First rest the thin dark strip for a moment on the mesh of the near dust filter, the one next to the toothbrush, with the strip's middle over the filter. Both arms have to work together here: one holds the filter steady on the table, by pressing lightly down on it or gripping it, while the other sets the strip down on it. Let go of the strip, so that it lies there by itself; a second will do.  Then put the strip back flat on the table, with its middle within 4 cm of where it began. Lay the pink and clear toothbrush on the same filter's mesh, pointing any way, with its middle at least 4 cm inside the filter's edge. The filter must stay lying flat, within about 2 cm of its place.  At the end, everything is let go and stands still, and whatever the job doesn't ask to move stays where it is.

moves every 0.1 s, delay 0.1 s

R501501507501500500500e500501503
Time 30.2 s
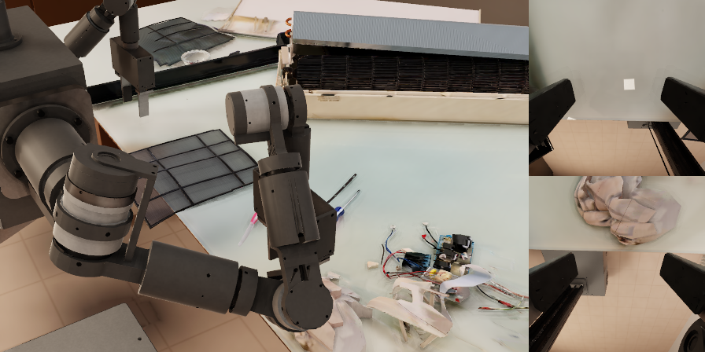C534 R517688458501600502555501417086e519661414 L421712640498600499558500418086e376682632

R503503526505499502500e500502511
R507507550509498503500e500504522
R511510570511497502500e499506533
R516513584512496499500e497506541
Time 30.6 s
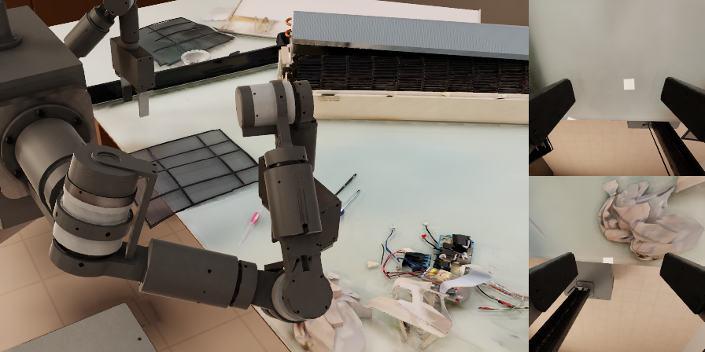C534 R519690474498599512558510419086e518662421 L421712640498600499558500418086e377682632

R521515592512495496500e493506545
R524517593511493492500e490505548
R525517590510492487500e486504547
R525515582507491484500e484503544
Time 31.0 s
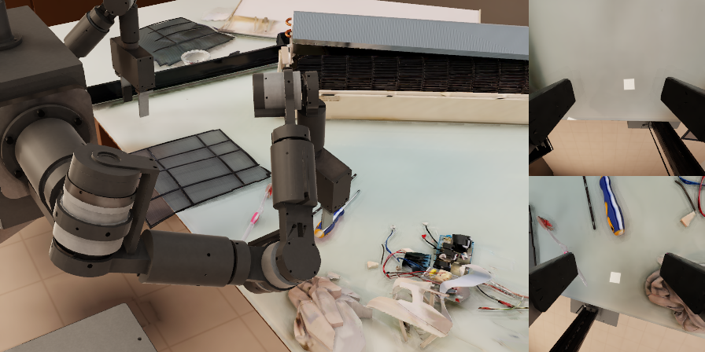C534 R528696514506595529567518428086e515664440 L421712640498600499558500418086e377682632

R522512571505490483500e483501540
R517507558504491484500e483501532
R512504541502493487500e486500524
R506502523500495492500e492500514
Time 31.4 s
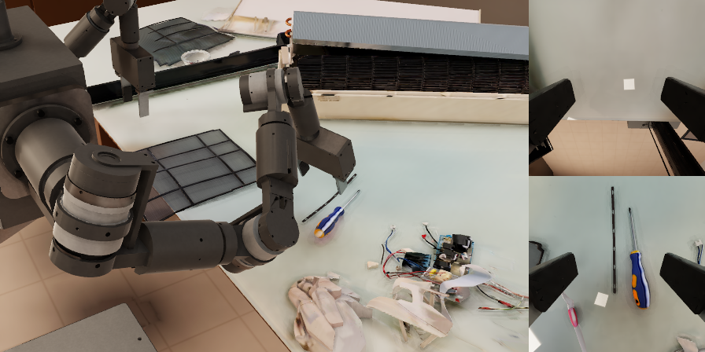C534 R536700543524589538580504440086e508665455 L421712640498600499558500418086e377682632

R503501508500498497500e497500505
hold
R501501499
R501501498
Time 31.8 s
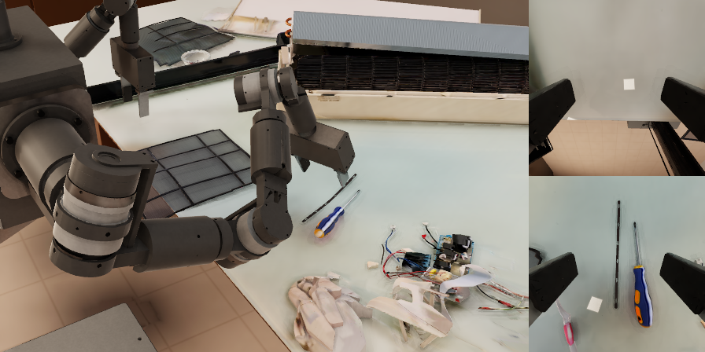C534 R537700547527588539582500443086e506665459 L421712640498600499558500418086e377682632

R501501498
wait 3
R500501500500500500460 L500500500500500500460
R500502500500500500460 L500500500500500500460
R500502500500501500463 L500500500500500500460
R500501500500500500476 L500500500500500500460e494496508
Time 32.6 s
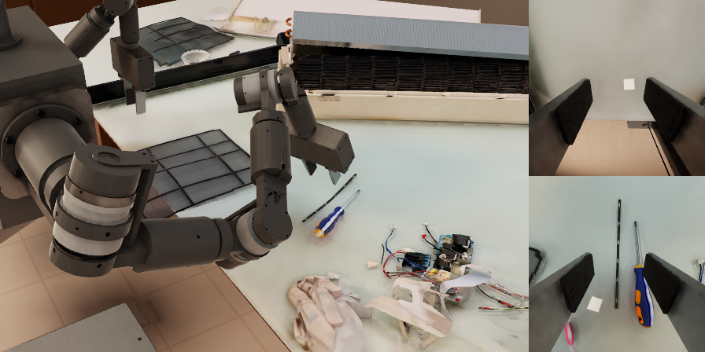C534 R537701547527588539582500443042e506665459 L421712640498600499558500418041e376682632

R500500500500500500492 L500500500500500500468e494496508
L500500501500500500483
hold
hold
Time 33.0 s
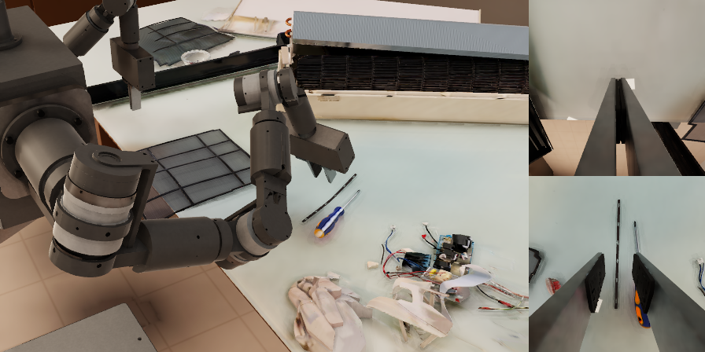C534 R537701547527588539582500443026e506666458 L420712640497600499558501419000e375682633

R497518495e496513492
R489551484500502500500e488535478
R484556481e485537474
R491527490e492517487
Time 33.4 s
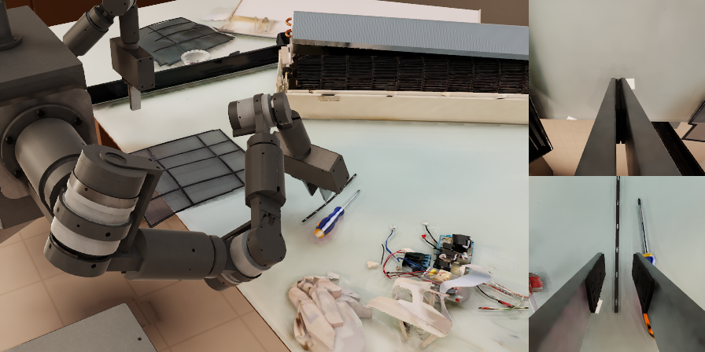C534 R534714543528588539581500442026e503673454 L420712640497600499558501419000e375682633

R499506498
hold
hold
hold
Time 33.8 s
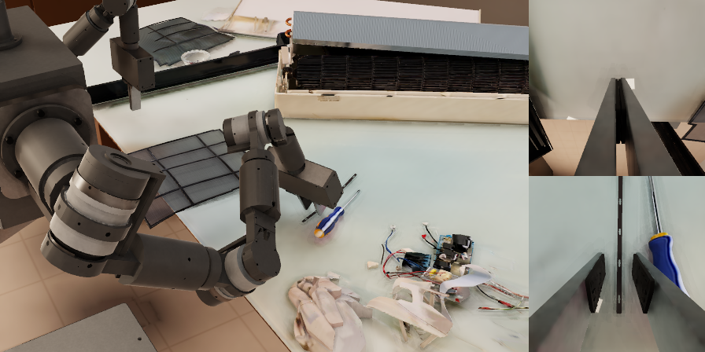C534 R532718542527588539581500442026e502677451 L420712640497600499558501419000e375681633

R500501500500501500494
R500502500500501500494
R500502500
R500502499
hold
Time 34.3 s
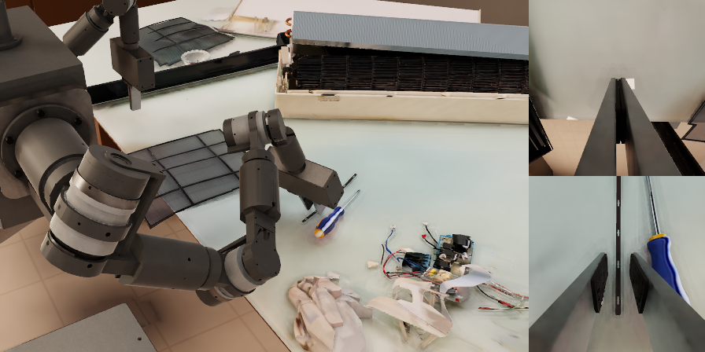C534 R533718542528588539581500441021e501677451 L420712640497600499558501419000e375681633

R500502500
R500502500
R500502500
R500503500
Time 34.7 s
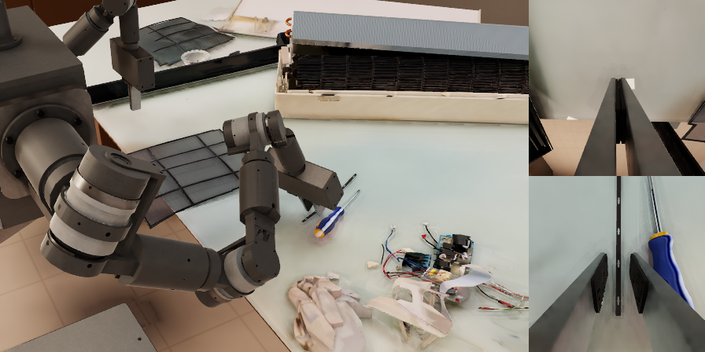C534 R532719542528588539581501441021e501677451 L420712640497600499558501419000e375681633

R500503500
R500503500
R500503500
R500502500
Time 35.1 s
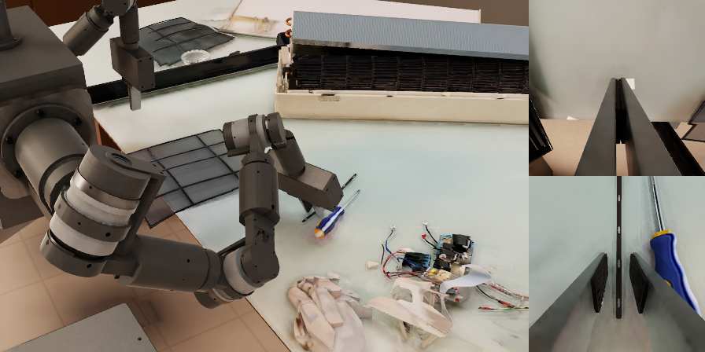C534 R532720542528588539581501441021e501678450 L420712640497600499558501419000e375681633

R500502500
R500503500
R500503500
R500500500
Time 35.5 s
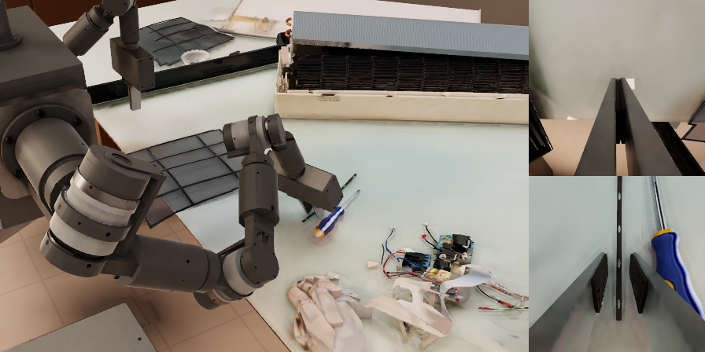C534 R532721542528588539581500441021e501678450 L420712640497600499558501419000e375681633

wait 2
R499500499
R499499498
hold
R500500500500500500484
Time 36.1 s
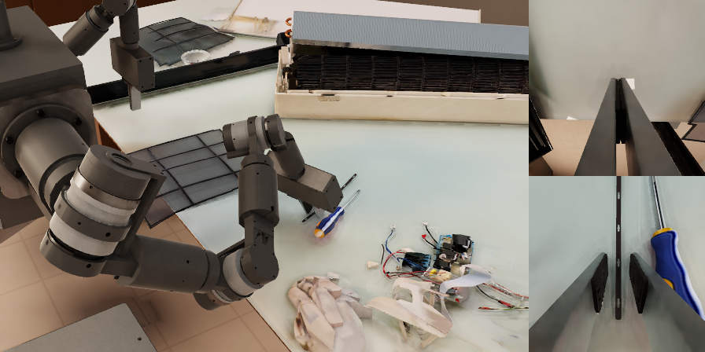C534 R532721542528588539581500441021e501678450 L420712640497600499558501419000e375681633

R500500500500500500484
hold
hold
hold
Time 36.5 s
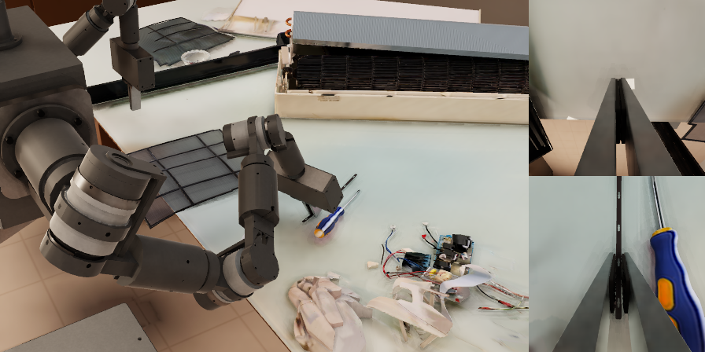C534 R532721542528588539581500441004e501678450 L420712640497600499558501419000e375681633

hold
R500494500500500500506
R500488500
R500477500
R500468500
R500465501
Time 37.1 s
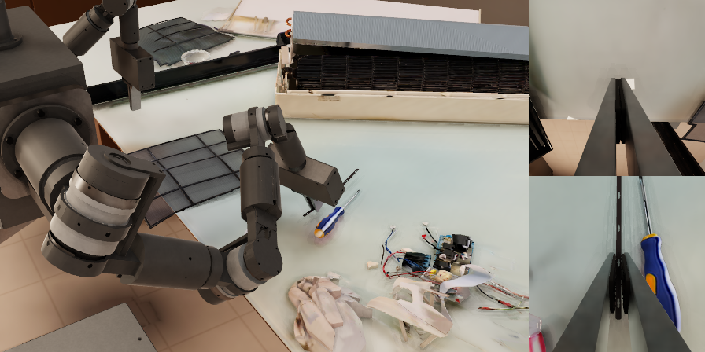C534 R533714541528588538581500441004e503675451 L420712640497600499558501419000e375681633

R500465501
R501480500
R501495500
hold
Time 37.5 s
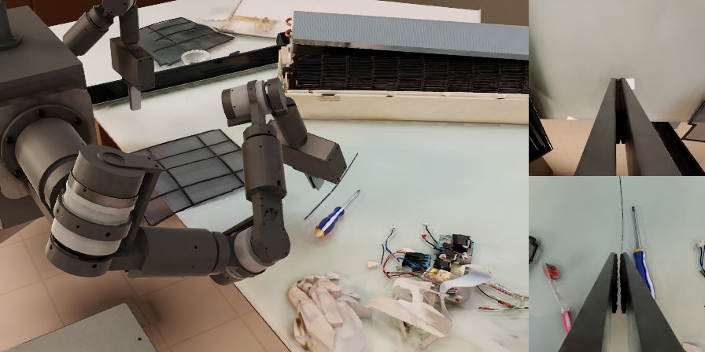C534 R533702541528588539581500441001e505670454 L420712640497600499558501419000e375681633

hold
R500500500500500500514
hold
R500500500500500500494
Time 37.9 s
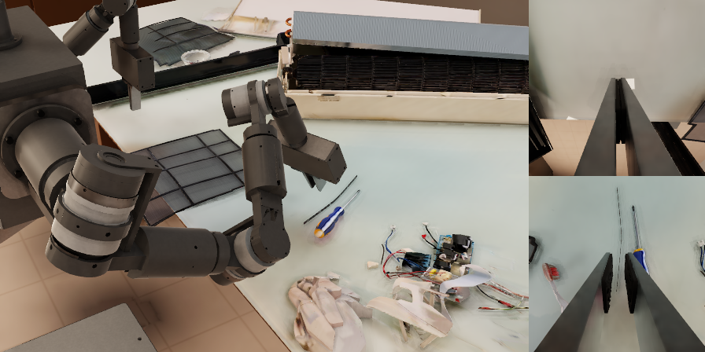C534 R533703541528588539581500441013e505670454 L420712640497600499558501419000e375681633

R500500500500500500490
hold
hold
hold
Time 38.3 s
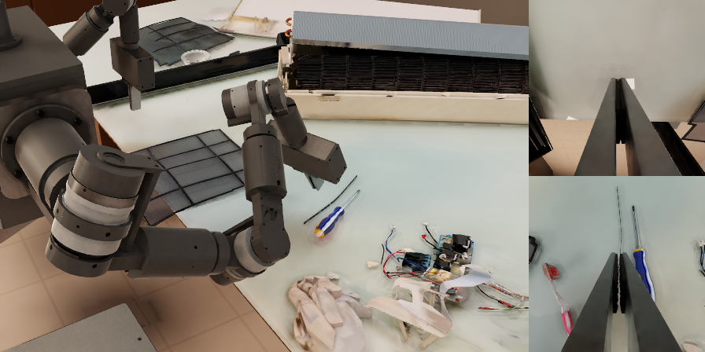C534 R533703541528588539581500441001e505670454 L420712640497600499558501419000e375681633

hold
R503504503501500499523
R506508507502500498523
R507509508503500498505
R504505504
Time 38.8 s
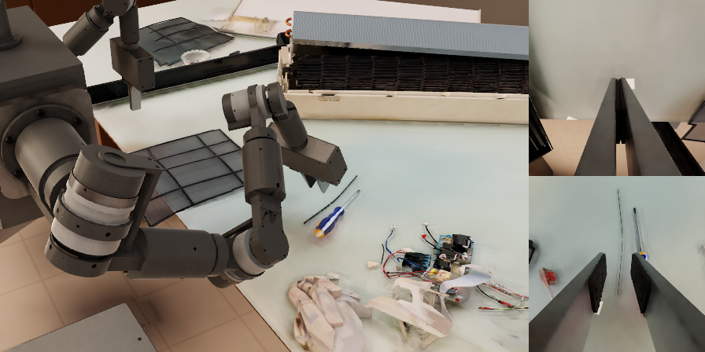C534 R534705543529586541581501441024e504671454 L420712640497600499558501419000e375681633

R504506504502500498500
R506508507503500498500e493509499
R506509507502500498500
R506509507502500498500
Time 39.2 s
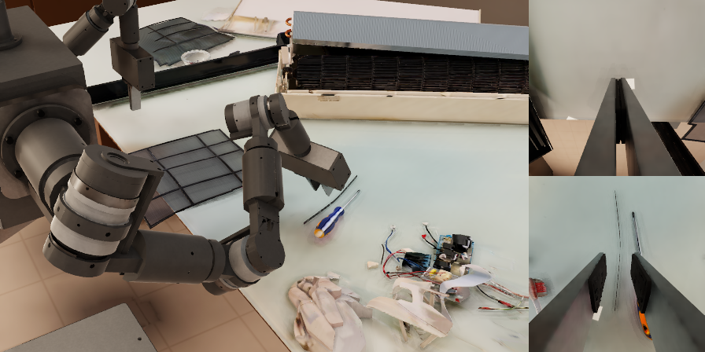C534 R537708545532584543580500440024e503674453 L420712640497600499558501419000e375681633

R506509507503500498500
R506508506503500498500
R505506505
R504505504501500499500
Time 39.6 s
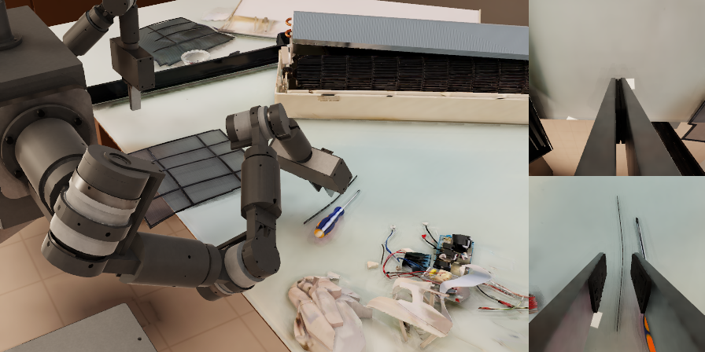C534 R539711549534581547581501441024e501676452 L420712640497600499558501419000e375681633

R504505504502500498500
R504505504
R503505504501500499500
R503504504
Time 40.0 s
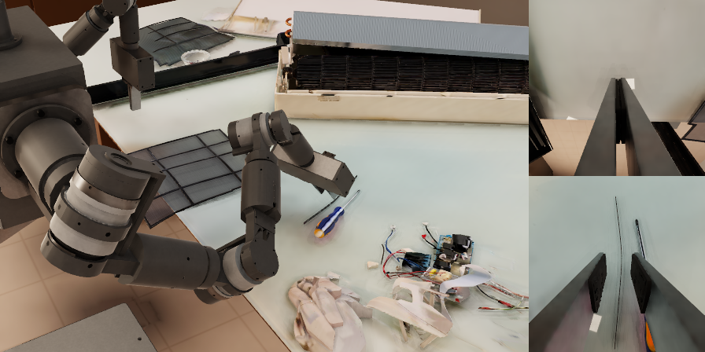C534 R540713550536580549581500441024e501677452 L420712640497600499558501419000e375681633

R502503503501500499500
R502503502
R502503502501500500500
R502502502502500499500
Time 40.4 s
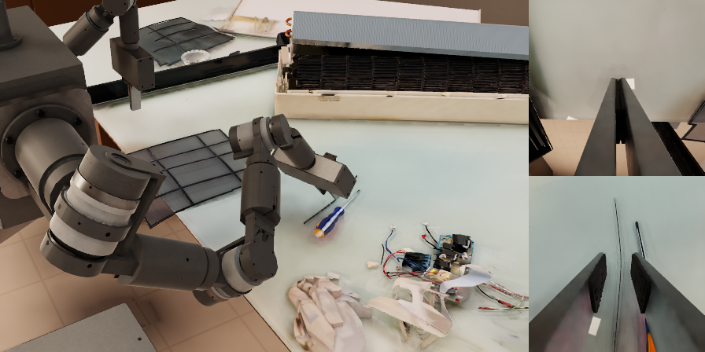C534 R542715552536579550581500441024e500678451 L420712640497600499558501419000e375681633

R502502502
R502503502
R501502502
R501501502
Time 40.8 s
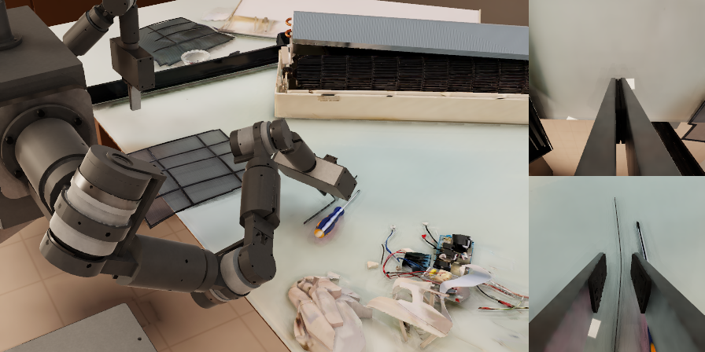C534 R542716552537578551581500441024e500679451 L420712640497600499558501419000e375681633

R501501502
R501501501501500499500
R501502501
R501502501
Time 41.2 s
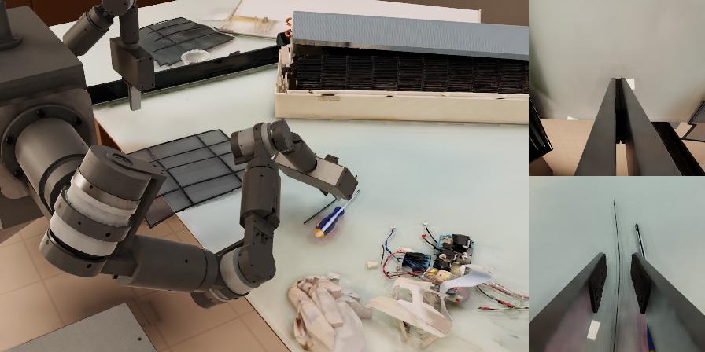C534 R543716553538577551581500441024e500679451 L420712640497600499558501419000e375681633

R502501502
R502501502501500500500
R501501501
R501502501
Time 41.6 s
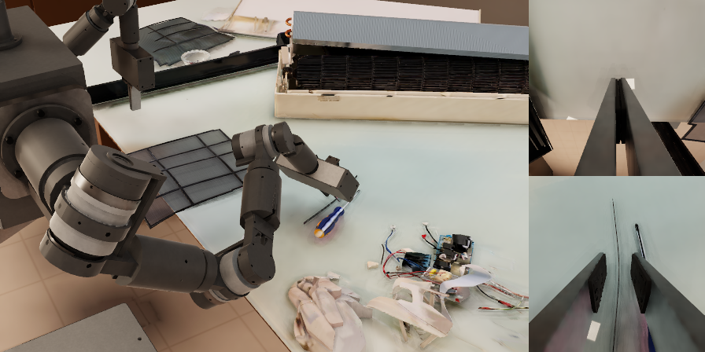C534 R544717554538577552581500441024e499679451 L420712640497600499558501419000e375681633

R501502501501500499500
hold
hold
hold
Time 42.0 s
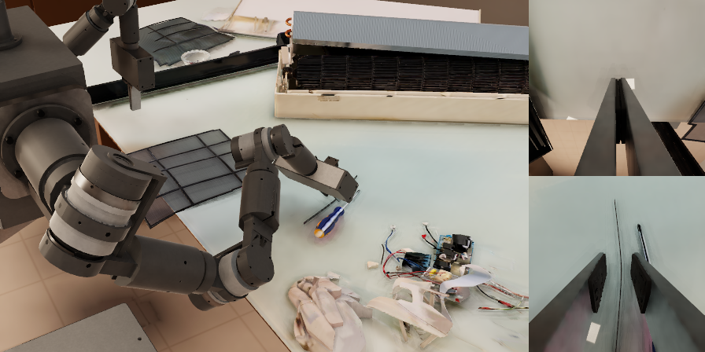C534 R543718554538576553581500441024e499680451 L420712640497600499558501419000e375681633

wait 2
R501501500
R501502500
R501502500
R501502499
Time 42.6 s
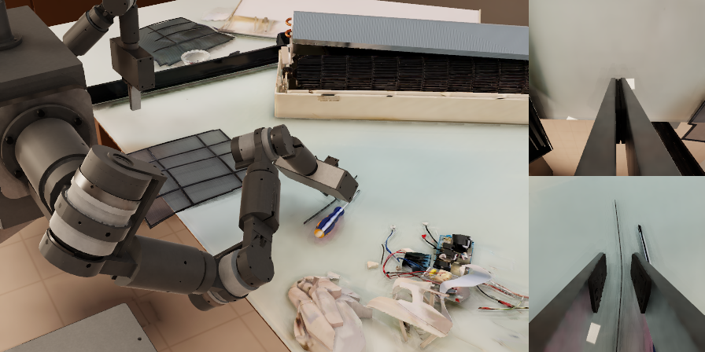C534 R544718554538576553581501441024e499680451 L420712640497600499558501419000e375681633

hold
R500502500
R500503500
R500503500
